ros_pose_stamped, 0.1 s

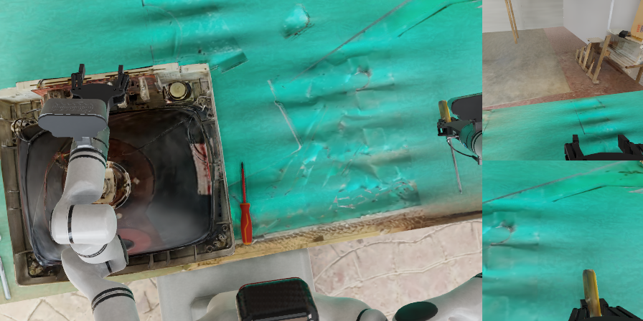R 363 -536 66, 34 -9 -94, 2 -99 10, 21. L 520 226 373, 81 -13 -57, -16 -99 -1, 62. Camera 253 97 1449, 7 -9 -99, -15 -99 8
right_pose: {position: {x: 0.3629, y: -0.5360, z: 0.0656}, orientation: {x: 0.984, y: 0.019, z: 0.171, w: 0.047}}
right_gripper: {position: 0.0207}
left_pose: {position: {x: 0.5198, y: 0.2265, z: 0.3730}, orientation: {x: 0.882, y: -0.073, z: 0.464, w: 0.035}}
left_gripper: {position: 0.0620}

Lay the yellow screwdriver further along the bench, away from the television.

right_pose: {position: {x: 0.3631, y: -0.5372, z: 0.0622}, orientation: {x: 0.984, y: 0.018, z: 0.171, w: 0.045}}
right_gripper: {position: 0.0000}
